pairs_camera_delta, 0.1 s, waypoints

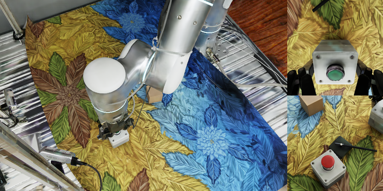R -103 145 954, -3 45 89, 87 -43 24, 74. Camera 987, 4 -45 -89

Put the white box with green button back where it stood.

position x=-1 y=-3 z=-3 rotation rx=+0.2 ry=-0.5 rz=+0.2 grip=-40
